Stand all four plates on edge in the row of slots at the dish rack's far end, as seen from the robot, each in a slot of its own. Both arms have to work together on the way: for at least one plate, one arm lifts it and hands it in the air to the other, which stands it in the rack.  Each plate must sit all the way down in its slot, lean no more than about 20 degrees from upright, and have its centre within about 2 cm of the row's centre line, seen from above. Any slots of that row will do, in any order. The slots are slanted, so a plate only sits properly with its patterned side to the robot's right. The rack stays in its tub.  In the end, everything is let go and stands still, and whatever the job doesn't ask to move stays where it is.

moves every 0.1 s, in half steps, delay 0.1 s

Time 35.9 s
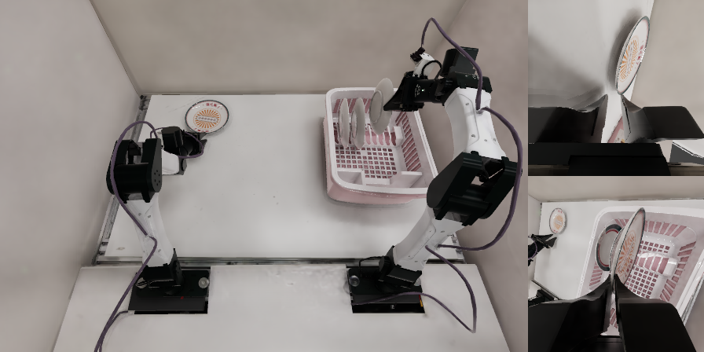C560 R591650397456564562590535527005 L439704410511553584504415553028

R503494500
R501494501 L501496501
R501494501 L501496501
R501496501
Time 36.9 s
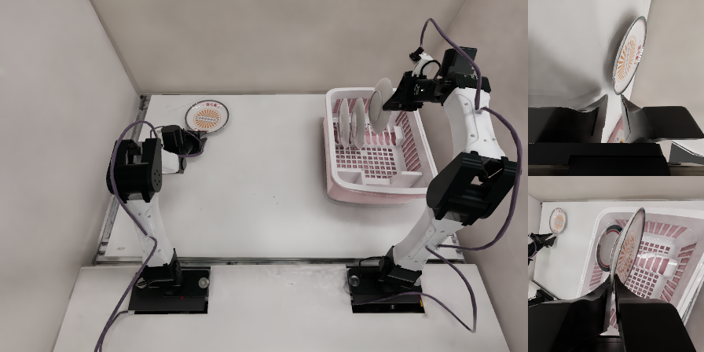C560 R590651398455564562589535528005 L439703411511552585504415552028

R506582509501504501496 L490532535
R517572509504506501496 L493532535
R528558509507506501496 L496530533494498500500
R531552500506504506496 L497530534494498500500
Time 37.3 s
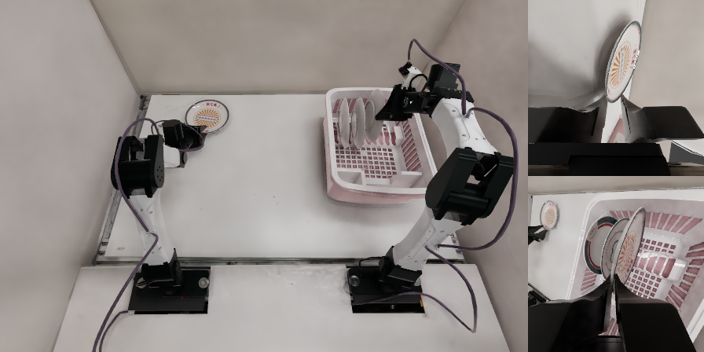C560 R590663399456565562590534528005 L439703418511551586505414550028

R530550496503502508496 L497530520494498500500
R530548493503502508496 L499528510493498499500
R523550497504500507496 L499526496493498499472
R514556497503500506496 L499522493493498499472
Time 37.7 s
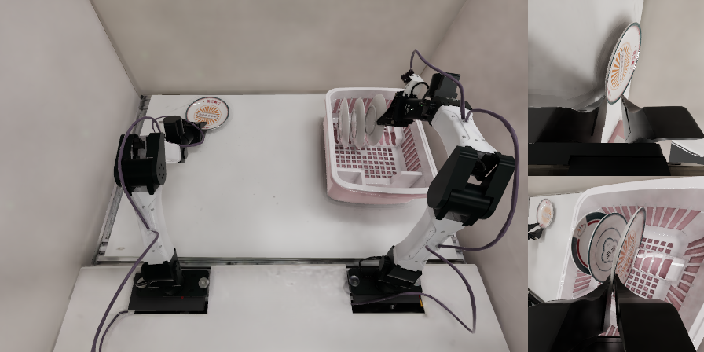C560 R593668398456563564590535527005 L438703422511551585505414550024

R510546499 L499514493494498500482
R507536499 L499504493
R500520500500500492520 L499492493
R493514496499500482520 L497484492
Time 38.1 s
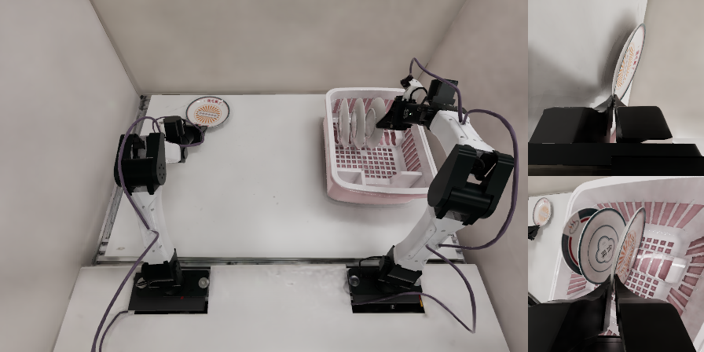C560 R594672399456562564589535528005 L438704422511552585505415552004

R489512494497500483518 L500456489497502500497
R487506490497500486500 L504428487496506501497
R506484469499502490500 L533400470493524507497
R527464448497504492500 L558374459493540513497
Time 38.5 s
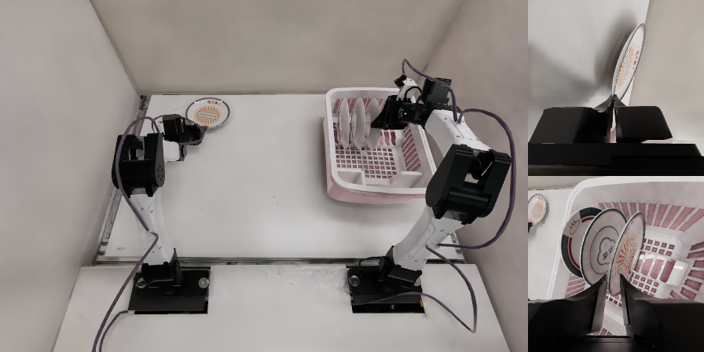C560 R591673400457564564590531529023 L439702419512556582506417556004

R510448428506498483500 L589362445493556516497
R486442412514490475500 L606366434491564517497
R451454405523482463500 L623388417487570518497
R427470403527476456500 L628412404480572520497
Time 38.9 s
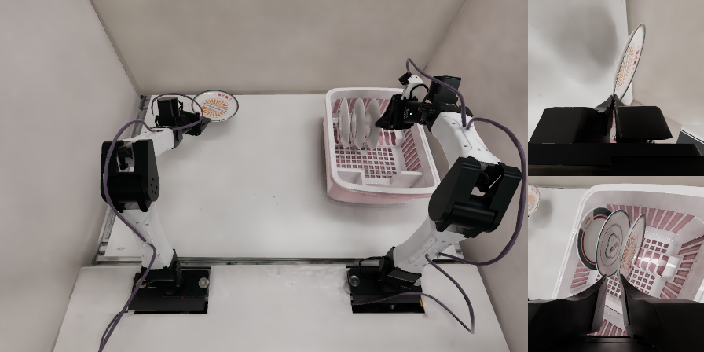C560 R590663392460563567591523533023 L449683414525560576524420555004

R406482416530472451518 L624428397477572520497
R407486429534472446518 L618430395476570521497
R417486439537476446513 L615426392477570520497
R421488443540480446500 L615422389477568520497
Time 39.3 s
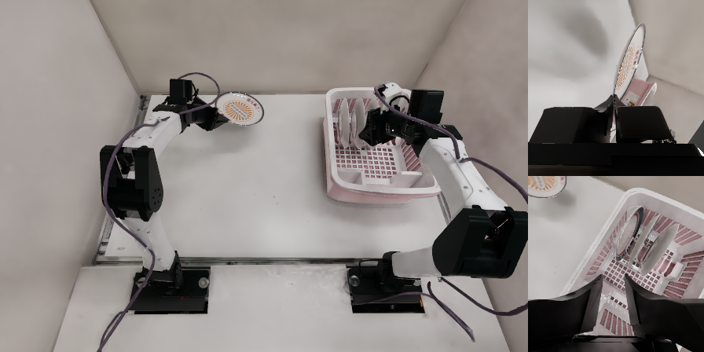C560 R572657378460560569586498552041 L468671403541570559550429550004

R422488447541482445500 L612420386476568518497
R422488450541482445500 L611428385474568520497
R425488456541484445500 L605446387472560517497
R428492459544486445500 L601468389467550518497
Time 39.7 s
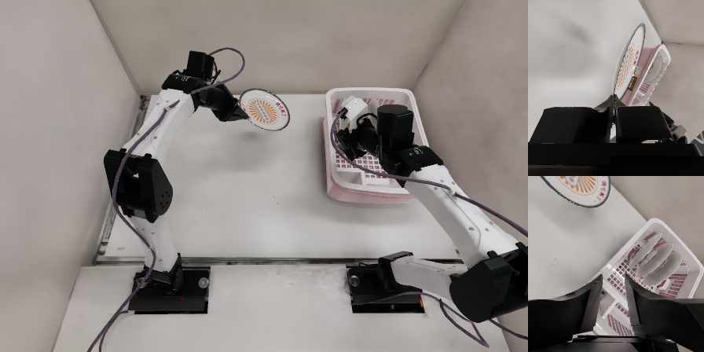C560 R553652367458555573570469564041 L486652391550575542570436531004

R429494460544488445500 L580488399467532513497
R429494463544490445500 L561488417473518510497
R429490471546492446500 L529500444479506507497
R432490480546494449500 L509506475484500504497
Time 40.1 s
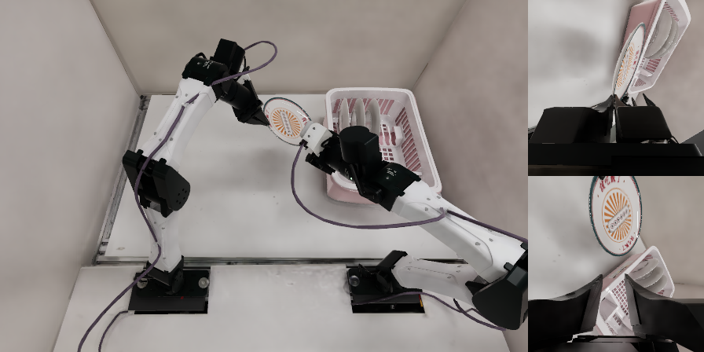C560 R534649358456549575548442566041 L501645377553581526579442521004

R443504494537500458500 L496518496487494504497
R453510504528506466500 L494522503489494503497
R483506514518512479500 L497520506490494501497
R503496517514514489500 L499518507493494501497
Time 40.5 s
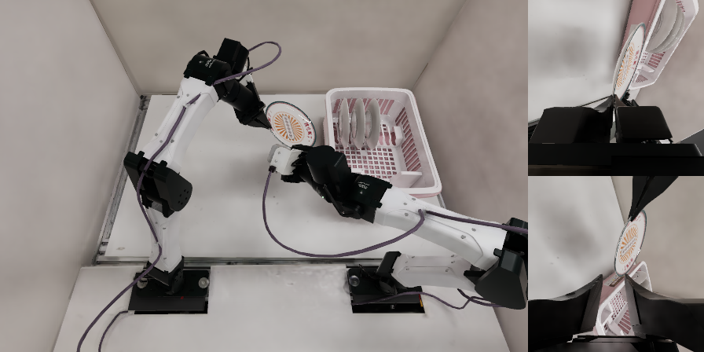C560 R521650353457545578529425559041 L502644374552583523580444521004

R515486518511516497500 L499516507494494500497
R515484516510514499500 L499510507
R514490514508512500500 L499504504
R513494513507510499500 L500504503
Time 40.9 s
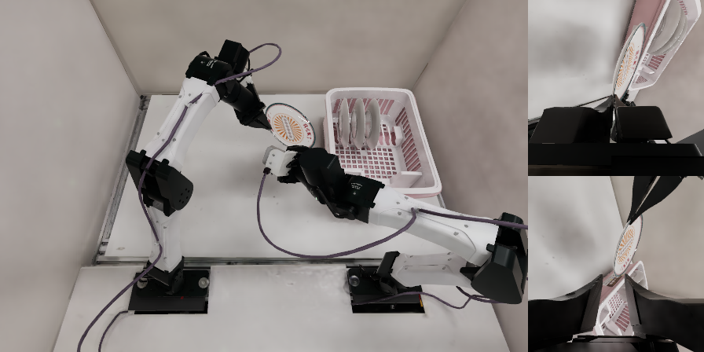C560 R520649354460544581528422556041 L502646375551583522580445525004

R510498510504508499500 L501504501
R508502506501506499500 L501504501
R506506503 L501504501
R503506503
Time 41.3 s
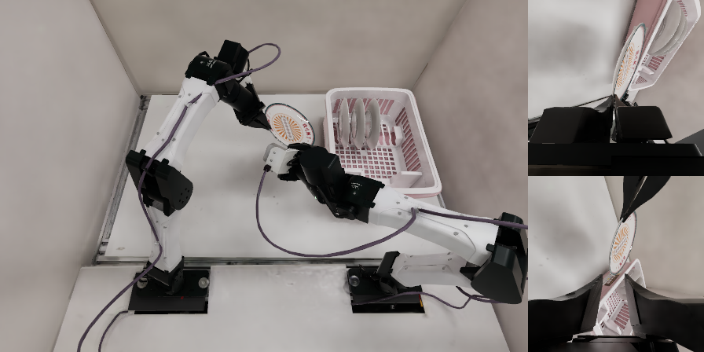C560 R521648355463542583530421553041 L501646375551583521579445526004

R501506501
R500506500
hold
hold
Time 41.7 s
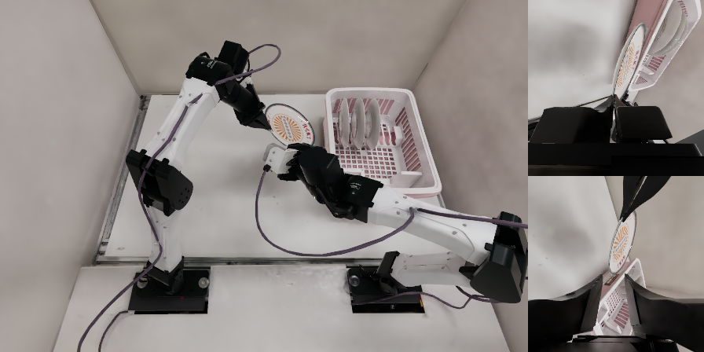C560 R521648355464542583530421553041 L502647375551583522579445526004

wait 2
R504516504501500501500
R508532509503500503500
R504540521504502504500
R501546533
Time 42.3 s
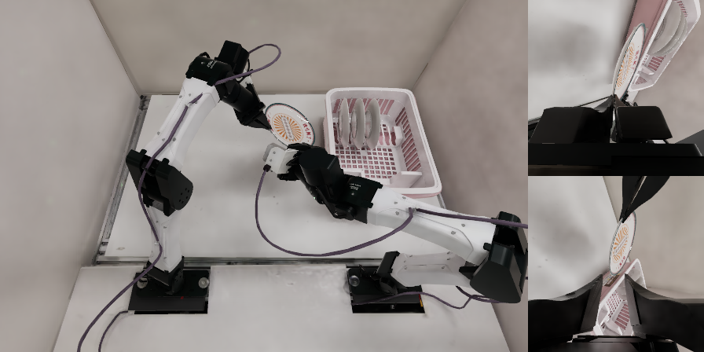C560 R522649356464541584531421552041 L502647375551583522579445526004

R490536544
R483530545
R479526544
R477520542503496503500
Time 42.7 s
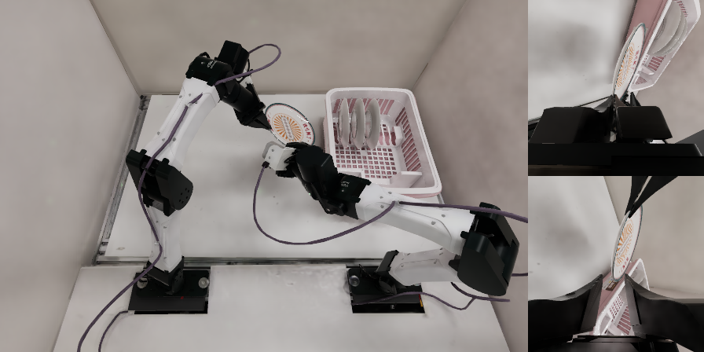C560 R521656362466541585533421551041 L502647375551583522579445526004

R481506530504496504500
R486492520506496506500
R490478510506496506460
R491476506506496506460
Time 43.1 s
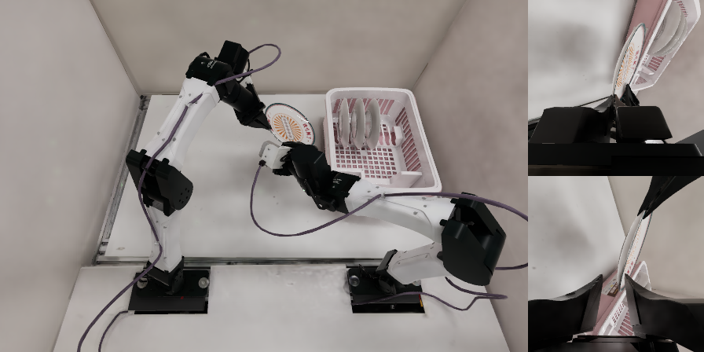C560 R519660365466542584532421552035 L502647375551583522579445526004

R496480504504496504471
R494488500503494503500 L503494500
R494488497501496504500 L501494501
R496488499 L501494501
R496486499 L501496501
R496486499 L501496501
R497488497 L501494501501500499540
R497488497 L503494500501500499540
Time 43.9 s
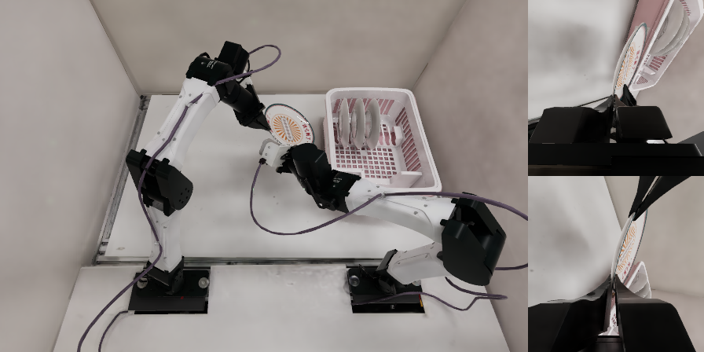C560 R519659366466540585533420551004 L501647375550584521580446525006

R497486497 L501494499500500500540
R503486500 L497496494499500501518
R506486500 L492480491501502499514
R506490500 L487466490506502497507
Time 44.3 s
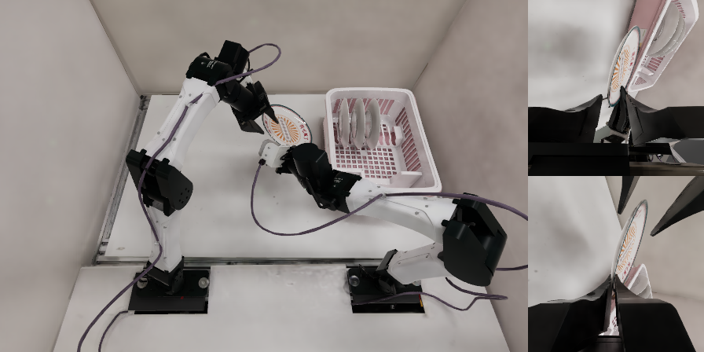C560 R518658366463540584532421552004 L502647376551583523579444525054

R504494501 L482444487513502496500
R504498501 L475428483517502494500
R504500501 L459416476516502496500
R504500501 L446414471511502497500
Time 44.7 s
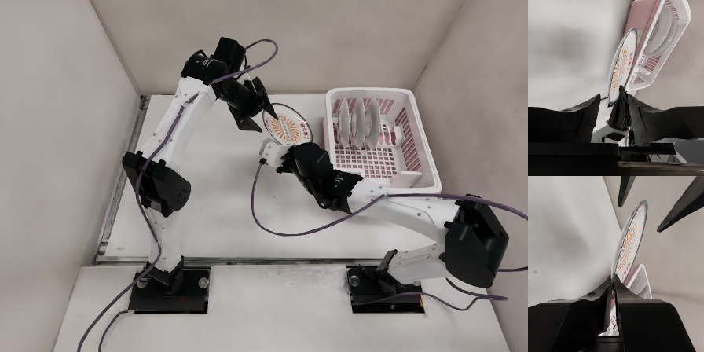C560 R518657366463539584533421552004 L501642376553581526577441524058

R504500501 L411450461507504501500
L381494449499504504500
R501496501 L381534443493506507500
R500490500 L404540454499508504500
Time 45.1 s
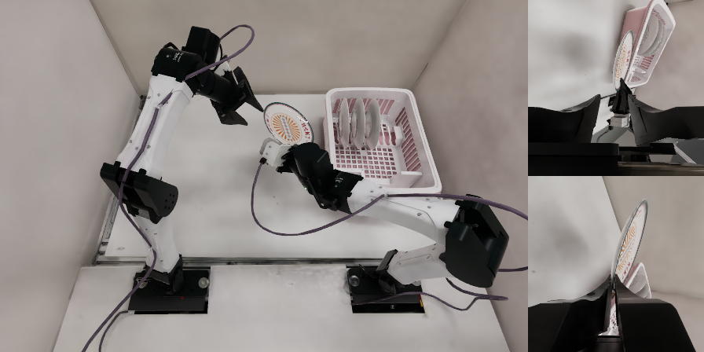C560 R519657366464539585533421551004 L488634373554578531575439524058

R500460500 L453530473503512503500
R500430500 L485524487503512503500
R523400506491506511496 L500512494503512503500
R549384510483512523496 L501508493501510501500
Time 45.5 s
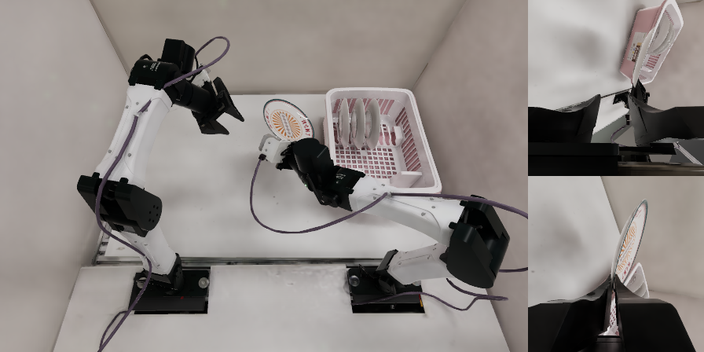C560 R519651366464539585534421551004 L478637369554578531576439524058

R588390515469518534496 L501510490500508503500
R614408516457522539496 L501512490497508503500
R629438511447520544496 L501510490497506503500
R629462502442518546496 L500506492
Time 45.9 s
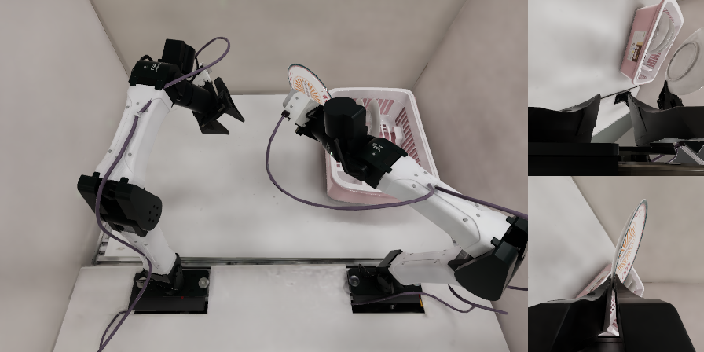C560 R533627372469537588553430548004 L479638369554578530576439521058

R627486498439514549496 L499506493
R626496496438512553496 L499506493
R624510501437510556496 L499506493
R619524509437508559496 L500504494
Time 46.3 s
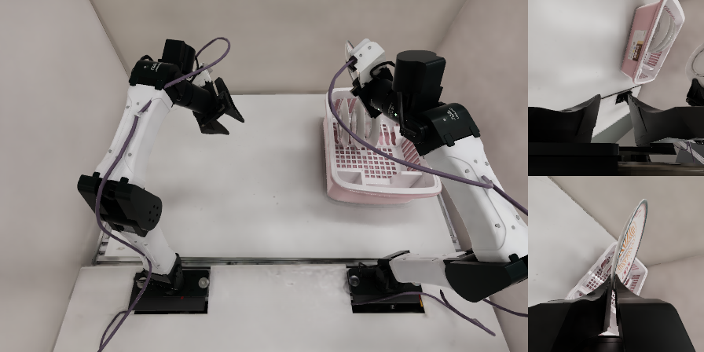C560 R557615375474544586573450547004 L479638369555578530577439519058

R614550516435506562496 L499504496
R612562519436504566496
R607576523439504569496
R603584527443506570496
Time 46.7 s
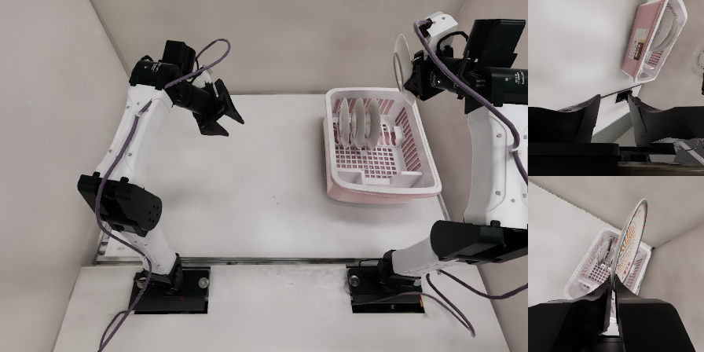C560 R588613381475556579590482540004 L478638368554579529577440520058

R580610536446506573496
R559632546447508575496
R514654551457504565496
R483658556469502554496
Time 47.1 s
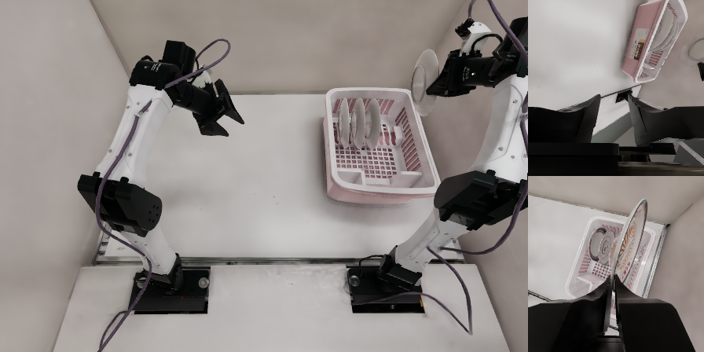C560 R608627388468565569594513530004 L478639368554579529577440521058

R456632549483498537496
R449602548496496527496
R453556541503492520496
R463528528504492516496
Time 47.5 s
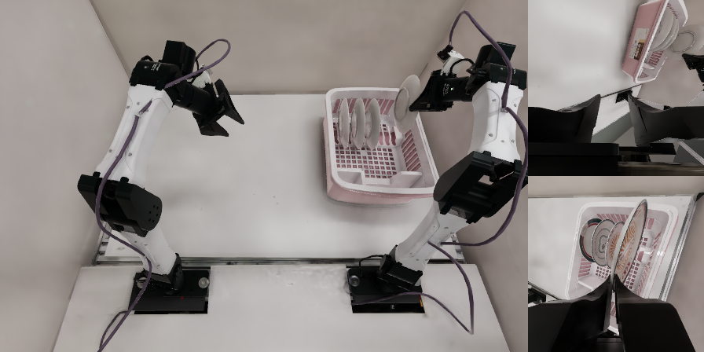C560 R607647394462568562593529524004 L478639368554579529577440521058

R474508514504494516496
R477510506501494516496
R477512500499494516496
R476516498496494516496
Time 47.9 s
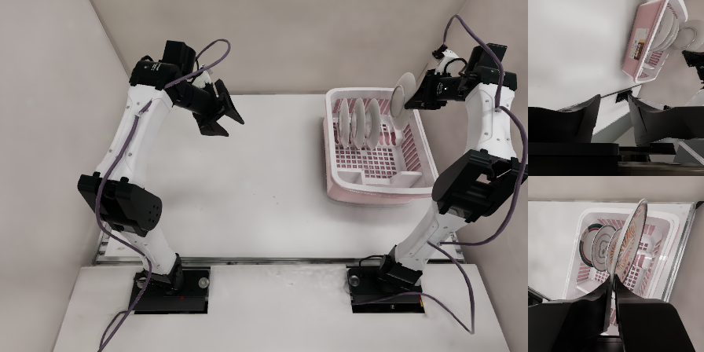C560 R606648397462566565593528526004 L478639368554579529577440521058

R476516496496494516496
R482512496496494513496
R486510497497496508496
R492504500
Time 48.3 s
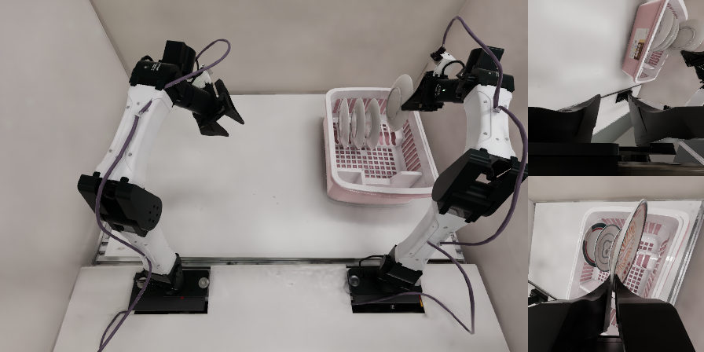C560 R603649397458564564591533527004 L478639368554579529577440521058

R496506499
R499506501
R500506500
R500504500
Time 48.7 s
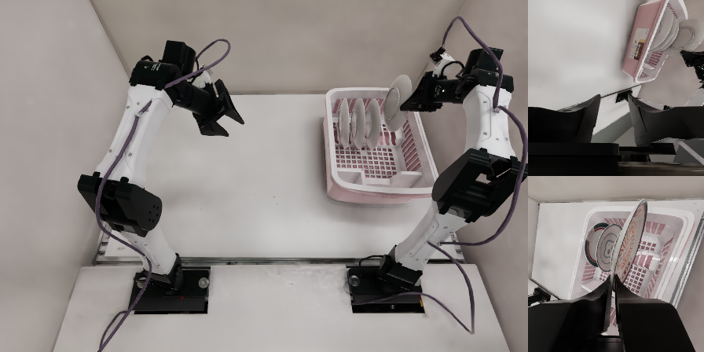C560 R603649396456564563590535527004 L478639368554579529577440521058

R501504501
hold
hold
hold
R501504501
R501504501
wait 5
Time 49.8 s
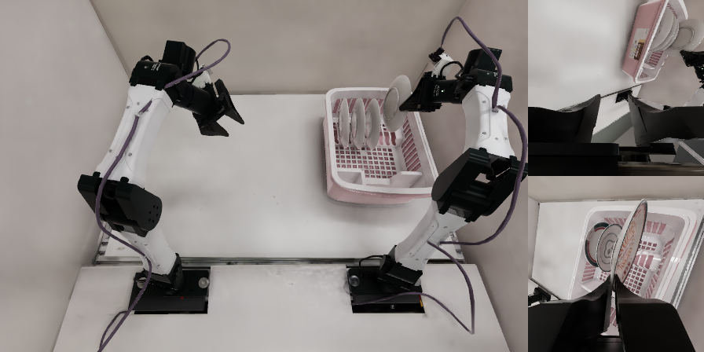C560 R602649397456564563590535527004 L478639368554579529577440521058

hold
R501524499
R499548499
R497568497
R494564497
R501540504510500496496
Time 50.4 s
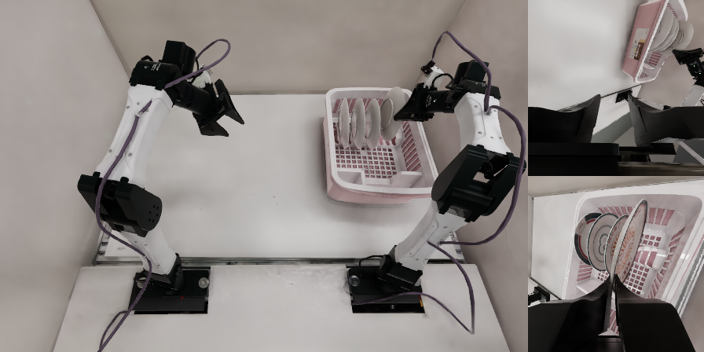C560 R602661395455567559589538525004 L478639368554579529577440521058

R504526507514498497496
R508516503511496500496
R516514501510496501496
R518514496507496504496
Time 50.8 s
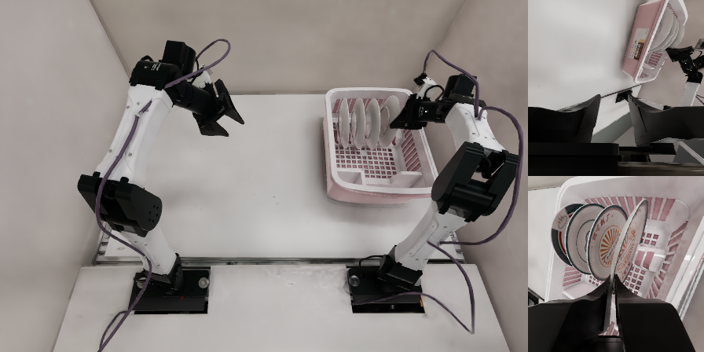C560 R603670397457567561590534525004 L478639368554579529577440521058

R518522496504496504496
R518534493503496503496
R516546493
R513544493
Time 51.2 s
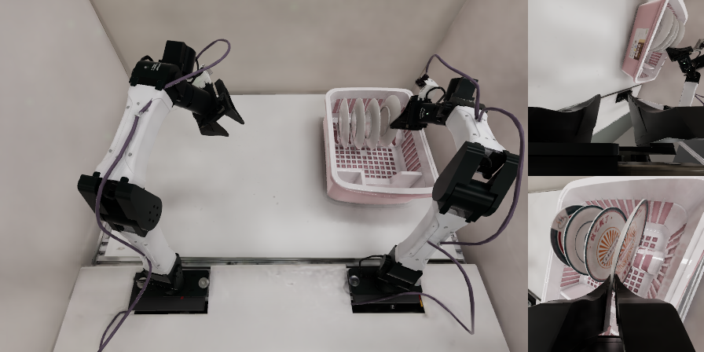C560 R604671397455564563589535528004 L478639368554579529577440521058

R511542489494500500496
R504536484489500489520
R497530483487502479520
R489510486490500482518
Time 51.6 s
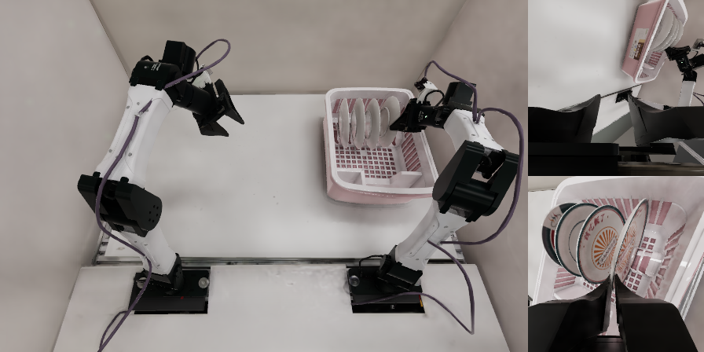C560 R606674398457564564590533529013 L478639368554579529577440521058

R485500484492500486500
R497480469494500491500
R516462453496502493500
R531436432497502494500
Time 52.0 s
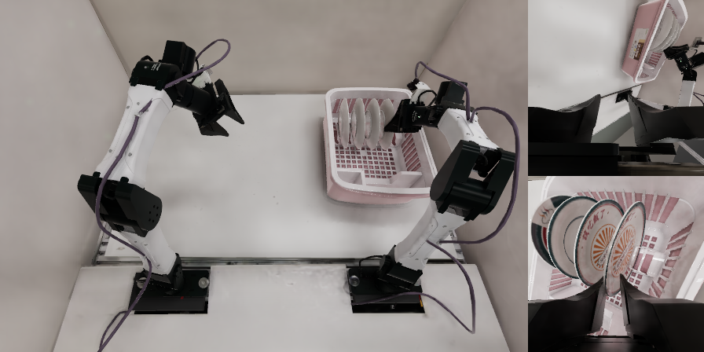C560 R603676398459568562591529529023 L478639368554579529577440521058

R543412415
R549404410
R543404413
R520424438
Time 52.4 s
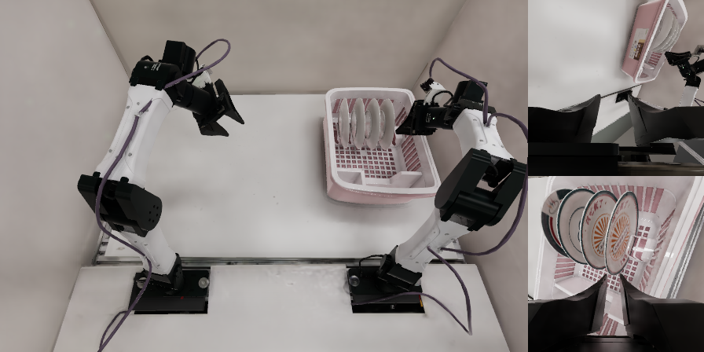C560 R610668389463569562593527526023 L478639368554579529577440521058

R503446458501492501500
R493464470501492501500
R492470477501494501500
R496468482
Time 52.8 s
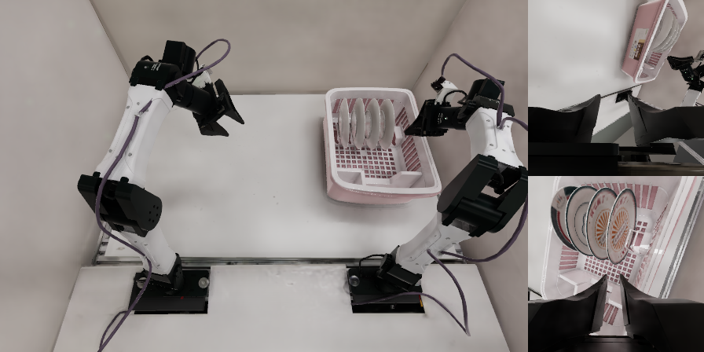C560 R611664385462570561592527527023 L478639368554579529577440521058

R499468484
R499468487
R500472492
R500482494
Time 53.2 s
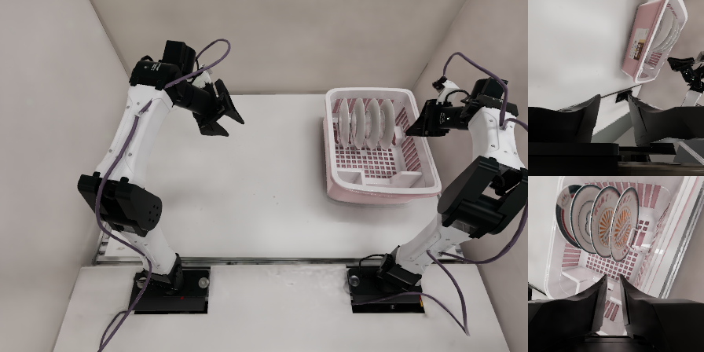C560 R611661383461569561592527528023 L478639368554579529577440521058

R500496500
R501506501
R503510503
R503510503
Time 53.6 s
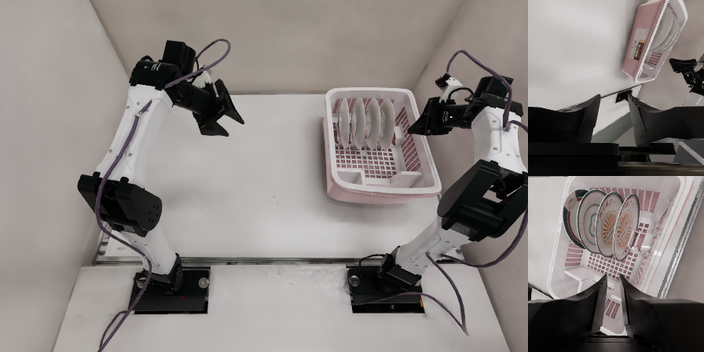C560 R611658382461568562592526529023 L478639368554579529577440521058

R503510503
R503508503
R503508503
R503508503
R503508503
R503508503
R503508503
R503508503
R501504501
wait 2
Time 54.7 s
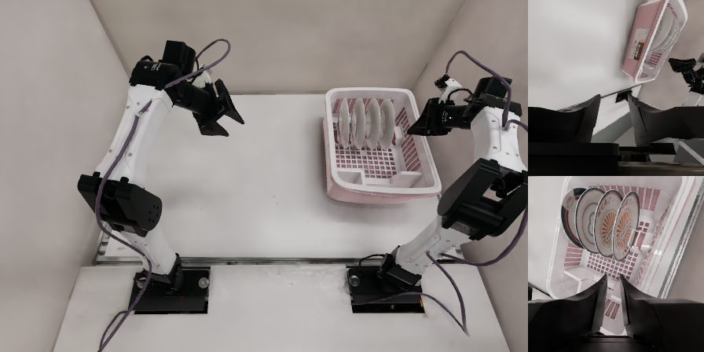C560 R611660382461569561592527529023 L478639368554579529577440521058

hold
hold
hold
hold
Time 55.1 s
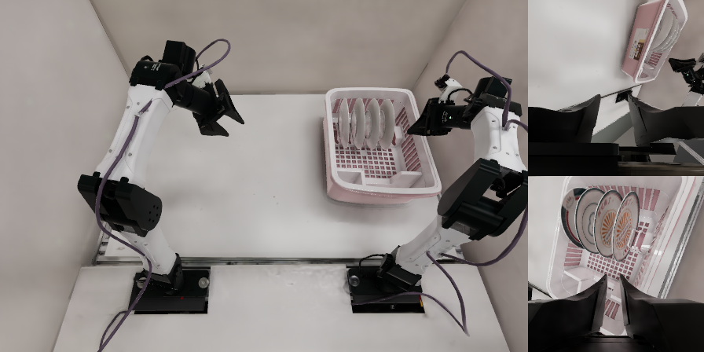C560 R611660382461569561592527529023 L478639368554579529577440521058

hold
hold
hold
hold
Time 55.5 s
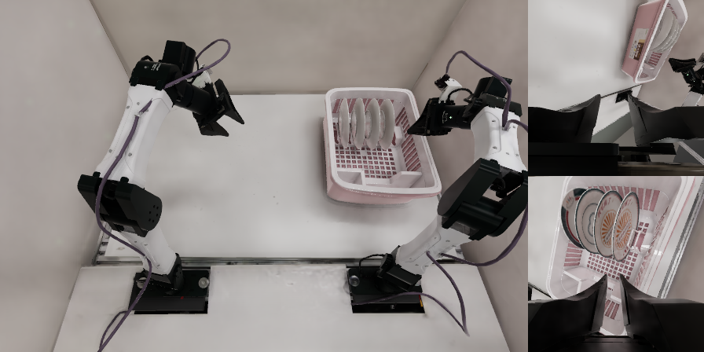C560 R611659383461569561592527529023 L478639368554579529577440521058

done
